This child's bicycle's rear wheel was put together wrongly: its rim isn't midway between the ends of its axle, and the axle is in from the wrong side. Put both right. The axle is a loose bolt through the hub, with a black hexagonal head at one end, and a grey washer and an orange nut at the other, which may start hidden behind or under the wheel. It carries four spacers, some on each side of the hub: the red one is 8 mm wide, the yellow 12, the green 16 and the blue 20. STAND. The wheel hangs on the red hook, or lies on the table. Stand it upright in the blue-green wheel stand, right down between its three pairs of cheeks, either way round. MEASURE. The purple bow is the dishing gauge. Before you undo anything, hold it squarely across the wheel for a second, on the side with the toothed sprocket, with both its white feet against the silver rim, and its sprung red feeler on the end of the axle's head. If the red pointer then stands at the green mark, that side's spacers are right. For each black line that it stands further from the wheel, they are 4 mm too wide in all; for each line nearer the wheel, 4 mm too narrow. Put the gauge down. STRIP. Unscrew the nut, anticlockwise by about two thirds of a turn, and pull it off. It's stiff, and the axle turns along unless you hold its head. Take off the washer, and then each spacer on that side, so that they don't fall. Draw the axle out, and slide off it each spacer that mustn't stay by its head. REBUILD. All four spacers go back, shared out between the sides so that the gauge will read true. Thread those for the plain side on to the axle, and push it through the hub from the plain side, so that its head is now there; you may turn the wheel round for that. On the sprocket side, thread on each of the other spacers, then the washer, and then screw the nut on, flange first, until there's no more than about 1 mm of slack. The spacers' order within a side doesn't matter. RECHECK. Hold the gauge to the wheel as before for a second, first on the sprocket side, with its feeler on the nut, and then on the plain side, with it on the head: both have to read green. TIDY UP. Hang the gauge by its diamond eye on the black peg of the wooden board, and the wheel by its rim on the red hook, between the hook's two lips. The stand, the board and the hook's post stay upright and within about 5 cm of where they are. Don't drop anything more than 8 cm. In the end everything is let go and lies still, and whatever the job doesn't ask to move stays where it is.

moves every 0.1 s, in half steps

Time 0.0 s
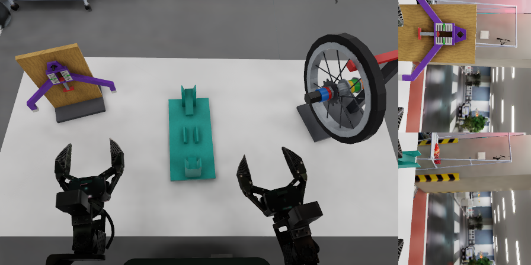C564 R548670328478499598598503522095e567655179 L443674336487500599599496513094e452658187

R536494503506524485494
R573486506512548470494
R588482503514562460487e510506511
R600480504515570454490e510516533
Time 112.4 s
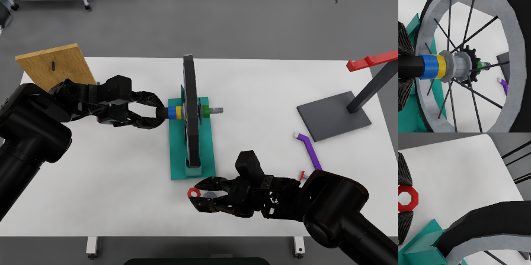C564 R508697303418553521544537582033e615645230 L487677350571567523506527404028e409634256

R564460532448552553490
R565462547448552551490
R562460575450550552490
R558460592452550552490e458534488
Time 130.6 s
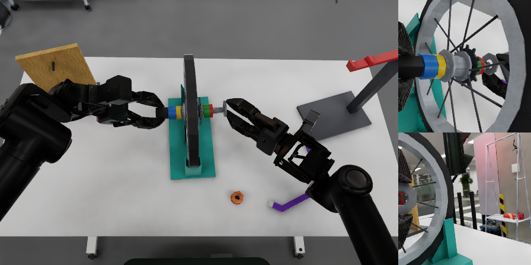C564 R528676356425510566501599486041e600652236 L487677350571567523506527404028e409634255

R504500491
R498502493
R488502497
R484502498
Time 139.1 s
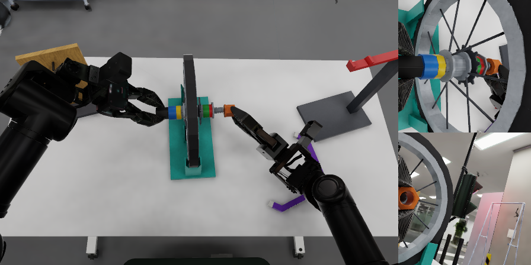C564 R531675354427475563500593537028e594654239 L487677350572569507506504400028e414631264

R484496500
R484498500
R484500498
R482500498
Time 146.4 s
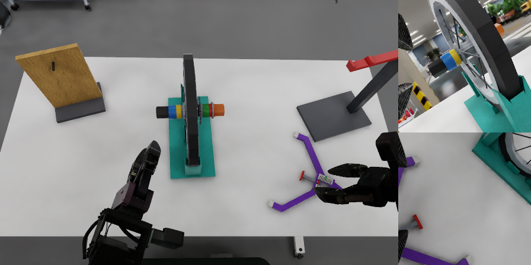C564 R588695310442575532572529564078e638615214 L481668326516522596448585490043e410649206

R565532479526456488500
R573542497527468490500
R583538516543454492500
R559544510526474494500
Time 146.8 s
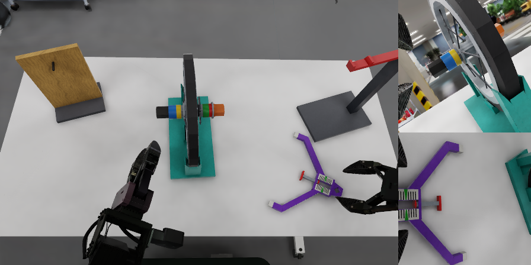C564 R604703309437571530544502590078e637618212 L481669326516522596448585490043e410649206

R516534510506496499500
R494510509
R497502503
hold
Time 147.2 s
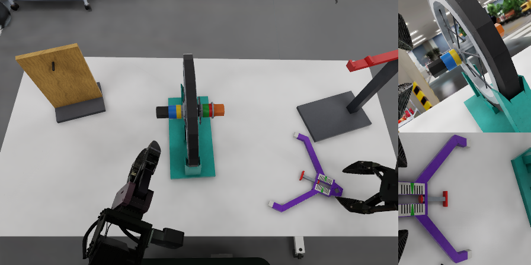C564 R605705310436570531544500590078e634623214 L481669326516522596448585490043e410649206

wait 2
R490530506
R481562512502500500500
R478558507
R491534504
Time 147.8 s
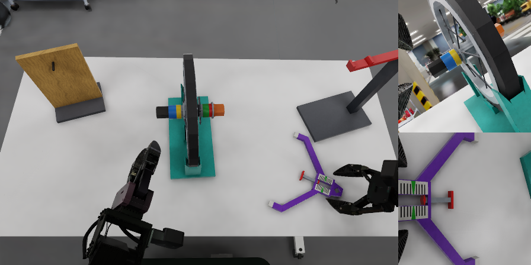C564 R602715312436570531544500590078e631629216 L481669326516522596448585490043e410649206

R501512504502500500460
R500504500500500500460
R498500500500500500460
R498500500500500500460
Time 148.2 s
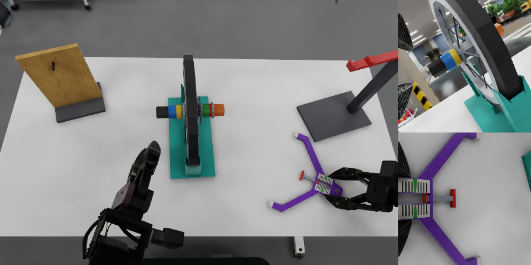C564 R602716312436570532544500590054e630630216 L481669326516522596448585490043e410649206

R500500500500500500460
R500500500500500500460
R500500500500500500460
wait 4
R498472500
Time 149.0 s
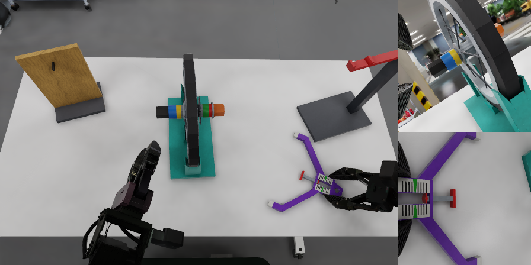C564 R602715312436570532544500590054e630630216 L481669326516522596448585490043e410649206

R498442501
R472424528519490497490
R444428550535484492490
R416436564546478491490
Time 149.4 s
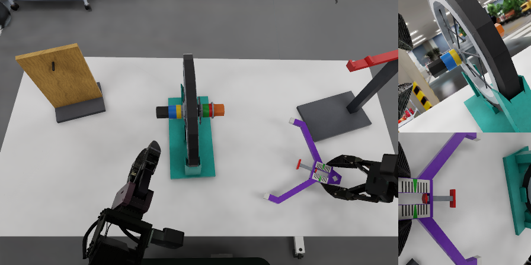C564 R595702319436567538537483591054e633626215 L481669326516522596448585490043e410649206

R410440575552476488490
R402442579554476491490
R402442579554476491490
R404440581556476491490
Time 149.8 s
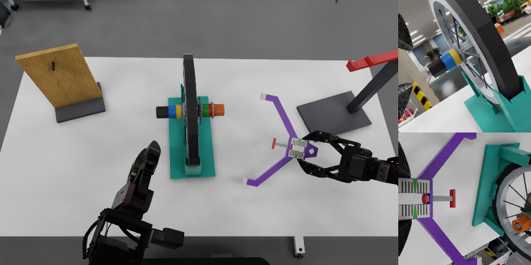C564 R577691334434556550518447583054e628632220 L481669326516522596448585490043e410649206

R403440583556478491490
R405440584554478491490
R406438582554476491490
R412444575547480493490
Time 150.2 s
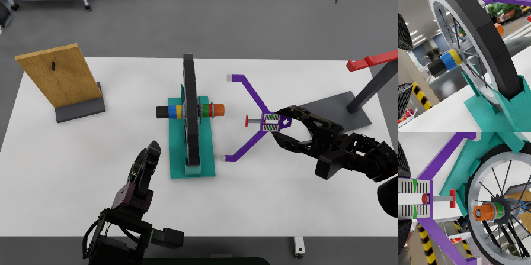C564 R560682347429542557502421561054e621639230 L481669326516522596448585490043e410649206

R414452565539484493490
R438470536521492497490
R462484513508498502490
R485496502
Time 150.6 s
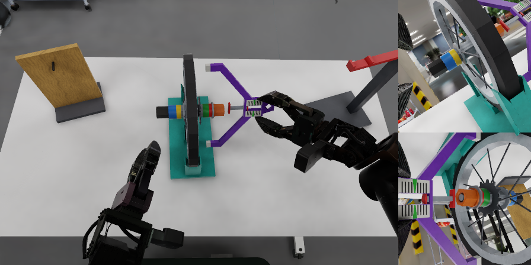C564 R547676355427534559497412547054e615642238 L481669326516522596448585490043e410649206

R492498500
hold
hold
R492498498
R486498497
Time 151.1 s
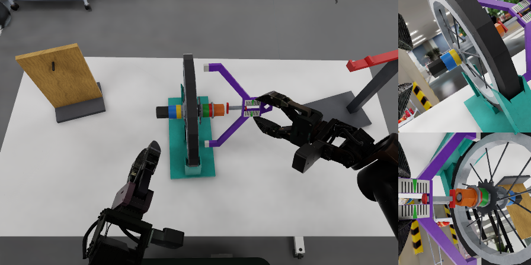C564 R546676355427534559497412547054e614642238 L481669326516522596448585489043e410649206

R483498494498498501490
R484500496
R484498498
R482496500
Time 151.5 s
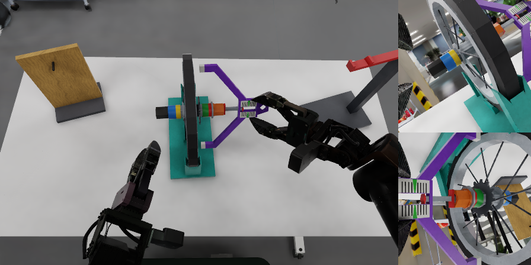C564 R544676355426534558497412548054e614643238 L481669326516522596448585489043e410649206

R480498497
R482500498
R482500498
R484500498
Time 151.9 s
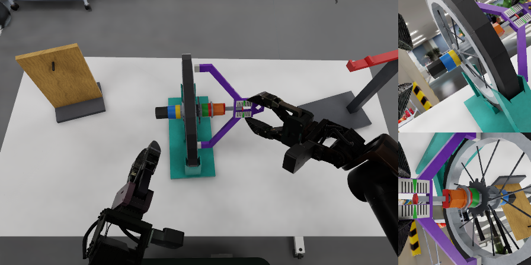C564 R541676355426534558497412548054e613643238 L481669326516522596448585489043e410649206

R488500497
R495500497
R495500497
R495500497
R495498497
R495498497
R500500500
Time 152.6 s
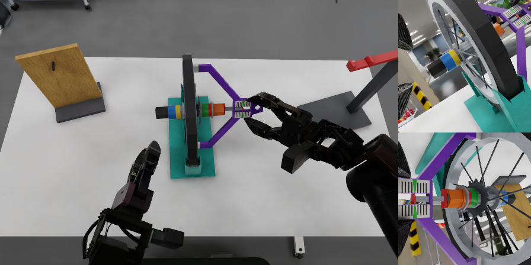C564 R541676354426534558497412548054e613644238 L481669326516522596448585489043e410649206

hold
hold
hold
hold
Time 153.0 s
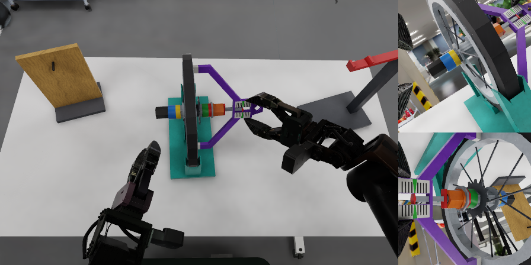C564 R540676354426534558497412548054e613644238 L481669326516522596448585489043e410649206

hold
hold
hold
hold
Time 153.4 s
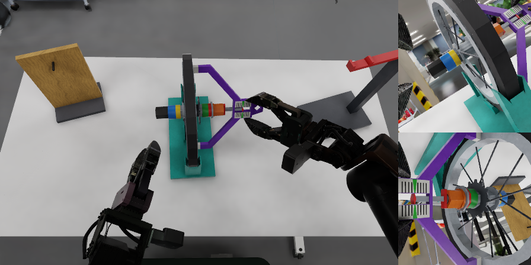C564 R541676354426534558497412548054e613644238 L481669326516522596448585489043e410649206

hold
hold
hold
hold
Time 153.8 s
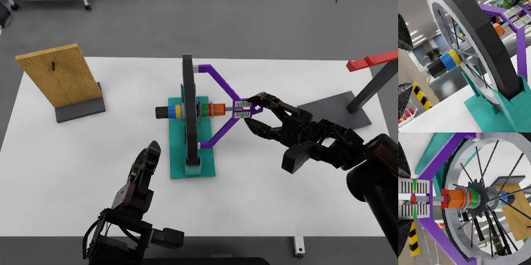C564 R541676354426534558497412548054e613644238 L481669326516522596448585489043e410649206

hold
hold
R524498502 L516468494496500499500
R549496502500500498490 L532434485492500500500
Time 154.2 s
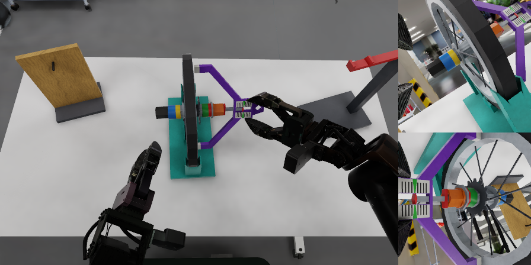C564 R542676354425533557497412548054e614642238 L482666325515525596447584486043e411649207

R564458489506496483490 L551396484490502498500
R562420474511490472490 L558386483488502497500
R552390463516484467490 L571382495491502496500
R549392461515482465490 L583390504491502496500
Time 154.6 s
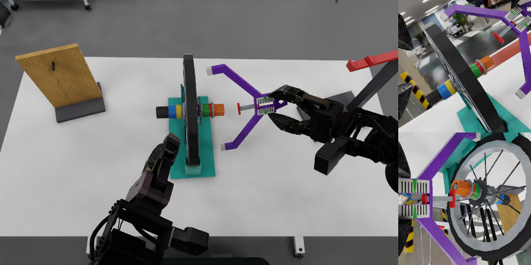C564 R552662350427541555481411541054e623634235 L492650322515535593447582478043e417654214

R537414468512486470490 L598410522493502496500
R530436480510492478490 L608428537493500496500
R515472489505496489490 L613458550492500498500e642516601
R509490498 L616468555492502498500
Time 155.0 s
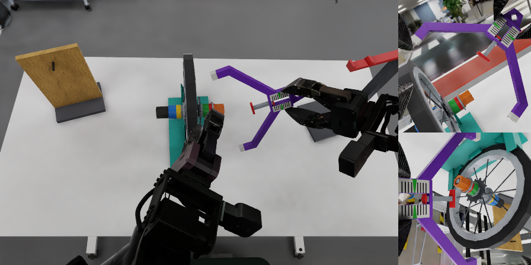C564 R557649345430548552465412533054e630625234 L515637329516543589449581470043e447661235

R504502501 L612480556491500502500
R504504501 L612480556492500500500
R504504501 L588486544494500501500e556456590
R504504501 L562488532496500501500e516452593
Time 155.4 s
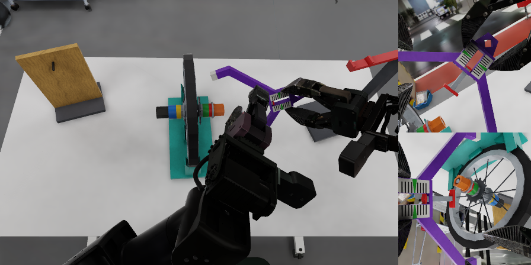C564 R557649345430548552465412533054e630625234 L535634338516549586450579465043e464656250

R504502501 L530490520
L508494508
L500500502
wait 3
L502506517
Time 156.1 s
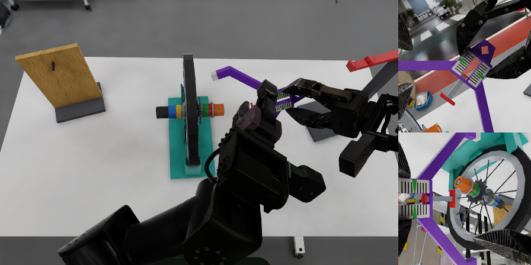C564 R557649345430549552465413534054e630625234 L537634340516548586449579465043e464652256

L505514530
L505520540e484482531
L506520545e480478538
L503514538502500500500
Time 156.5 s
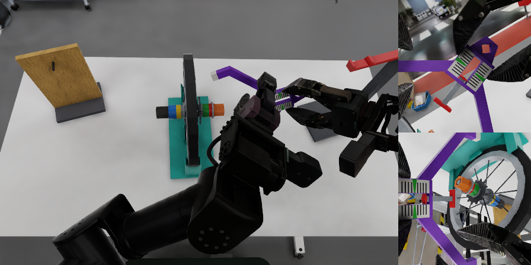C564 R558649345430549552465413533054e630625234 L539637347517548586450579465043e462650261

L502512525
L499506512500500500460e488488516
L496502507500500500460e488488516
L499498504501500502465
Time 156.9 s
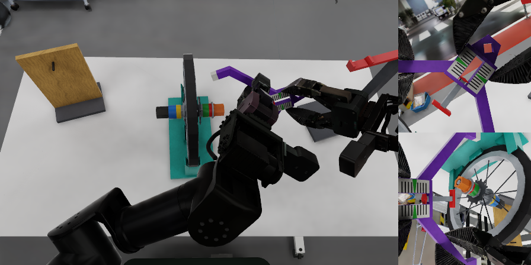C564 R558649345430549552464413534054e630625234 L539639349517548586450579465015e461648263

L502500500500500502485
L500500500500500500485
L500500500500500500485
hold
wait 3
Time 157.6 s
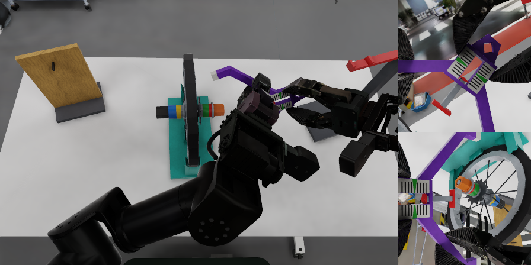C564 R558649345430549552465413534054e630625234 L539639349517549586449579465016e461648263

R500500498500500500523
R500500498500500500523
R500500498500500500521 Le487486518
R500502498500500500510 Le484482525
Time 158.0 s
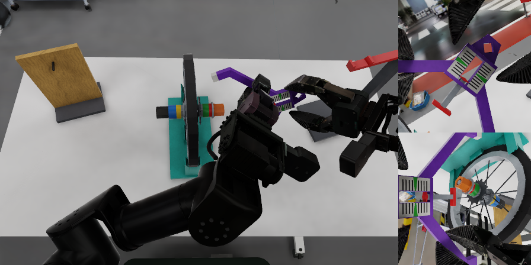C564 R558649345430549552464413533073e631625234 L539639349517549585450579464016e460647264

R524490494 L500494502
R550478490
R547476487513488499500 L462482505502494484490
R528482480523476497500 L425466510502486467490e445500499
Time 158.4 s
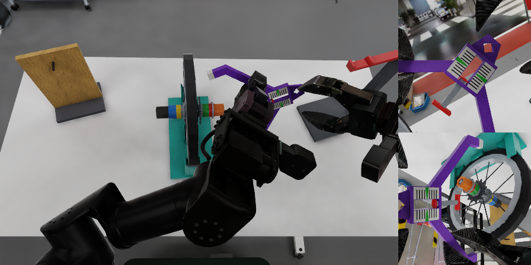C564 R563645342427546551463411528075e633621232 L537637350518547586453581465016e458647265

R474502479537456499500 L389456514501478455490e430506491
R426512482549440500500 L381446514502476451490
R398518481549434502494 L375446515503476447490
R399506485550436504494 L375448515503476447490
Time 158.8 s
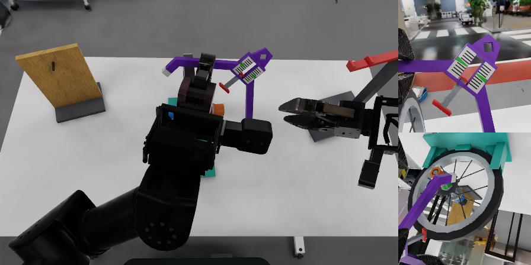C564 R551649336411534530460410481074e623628246 L511626353518539590494592462016e445650260

R395506482557432504492 L370460509502472443490
R383516473564422501495e468472570 L369468505501470436490
R368524459570408499494e462464577 L377496497500470432490
R360534443578396494495e446466588 L383510492503468431490
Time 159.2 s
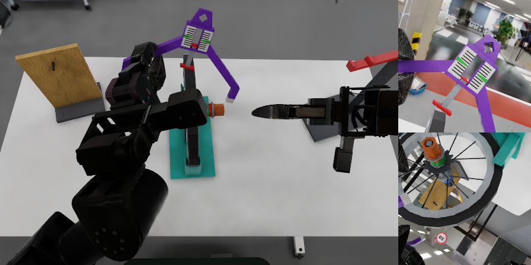C564 R538650337404526514471419450067e617627255 L488620355515530594536587467016e441654251

R362538433572398493495e434476585 L400536481501470430490e506538417
R371540431562410491500e428482577 L407546475501470430490e525538405
R414530456532450494500 L416560471499468430490
R459516484509486498500 L422570473499468428490
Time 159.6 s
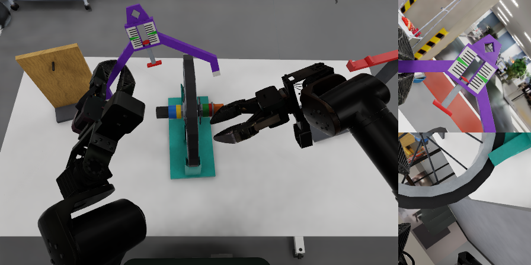C564 R515655327408531474505446416063e606624268 L469627351506521598579559482016e448662232

R490508498 L441588473499468430490e573516380
R494504499 L447600473499466430490e526502395
L477616476498468432490
L493634478499468428490e472490403
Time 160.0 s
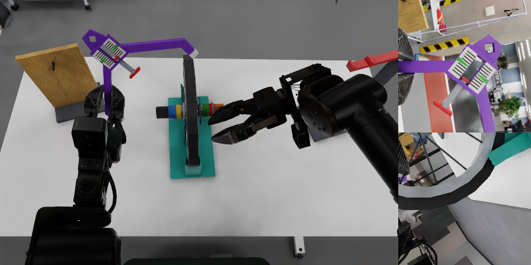C564 R514656327408531474505446416063e605625268 L460642348495518598599517502016e457664211

Re506490501 L517658480497468427490e482488415
Re508488502 L530674479494468431490e491488436
R504504501 L550676481492478440490
L564650489499484446490
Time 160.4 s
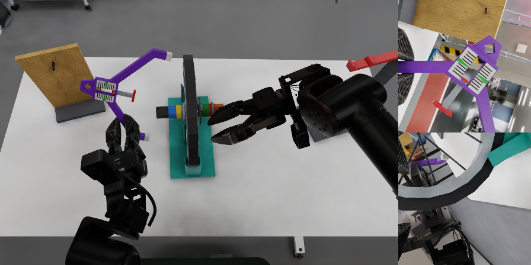C564 R514656327409531474505446416063e606623268 L463673344481522596590465526016e456662198

L570632492497484452490e501504521
L575618496498486458490e497508538
L568558507501498478490
L558522506499506496490
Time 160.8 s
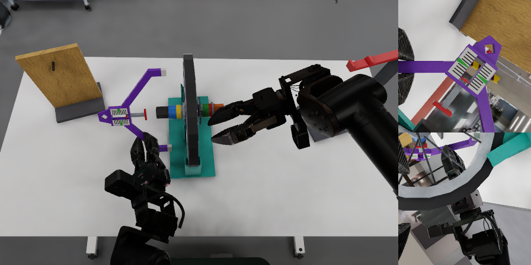C564 R514657327409531474505446416063e606623268 L471692342477528593576446535016e458663201

L537496509
L527498507e483504518
L519496507e480504516
L520496509500506500490
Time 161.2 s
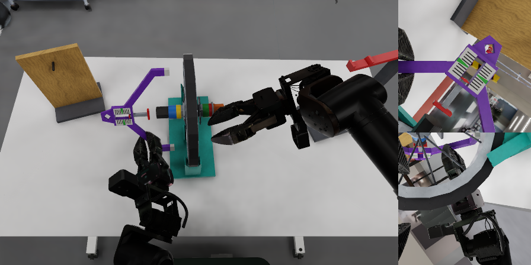C564 R514657327409531474505446416063e606623268 L473692343477527593576446535016e456663203

L521496507
L519498507
L513496505
L507498504
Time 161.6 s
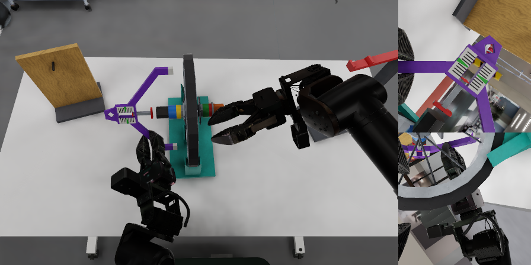C564 R514657327409531474505446416063e606623268 L475691343478528594577446534016e456663204

L504500501
hold
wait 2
L506500501
L512500501498500500490
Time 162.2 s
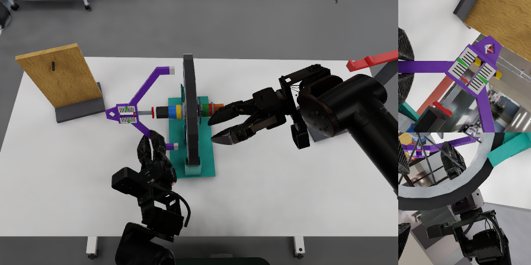C564 R514657327409531474505446416063e606623268 L476691343479528594577446534016e456663204

L516502502e480504522
L512500501e467504527
L512498503
L516498502
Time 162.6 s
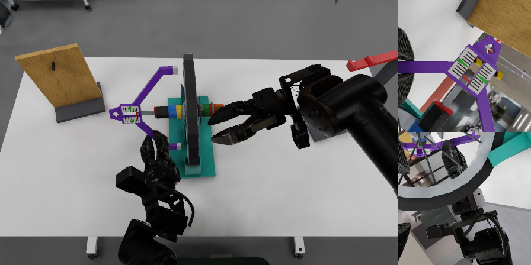C564 R514657327409531474505446416063e606623268 L478692344479529593577446534016e453664207

L518500500e482502524
L518500500e476502531
L520498503
L520498503
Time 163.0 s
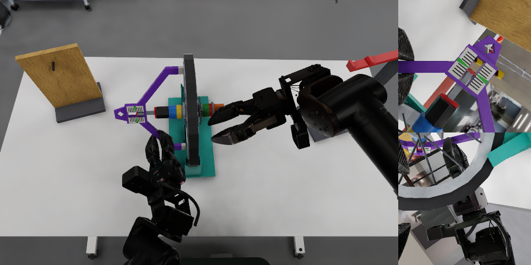C564 R514657327409531474505446416063e606623268 L481692344479529593577446534016e450664211

L510498500e490500516
L504500499e486500515
L504498501
hold
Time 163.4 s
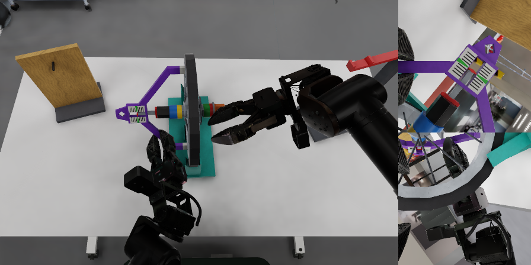C564 R514657327409531474505446416063e606623268 L482692344479529593577446534016e448664213

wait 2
L504500501
L508500500
L510500500e484498523
L512500501e478498530
L500500500500500500490
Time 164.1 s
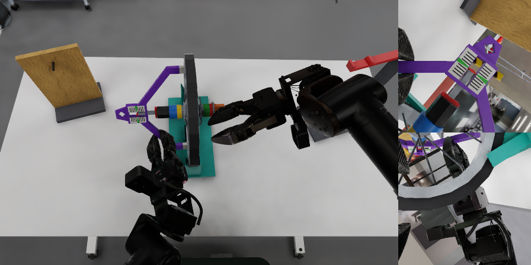C564 R514657327409531474505446416063e606623268 L482692344477529593576446535016e446664217

L500500500
hold
hold
hold
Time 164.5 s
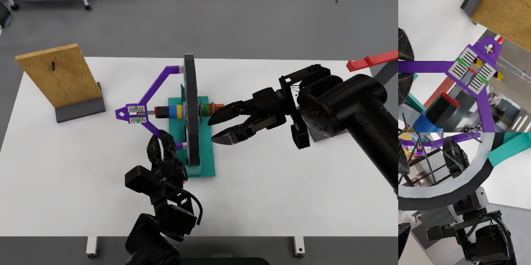C564 R514657327409531474505446416063e606623268 L482692344478529593576446535016e445664217

hold
hold
hold
hold
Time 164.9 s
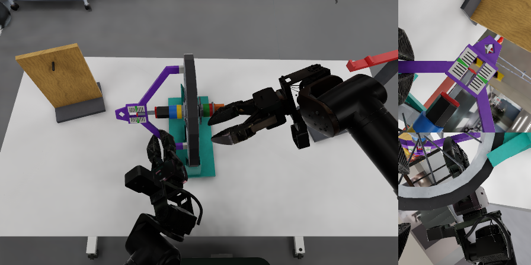C564 R514657327409531474505446416063e606623268 L482692344477529593576446535016e445664217

hold
hold
hold
hold
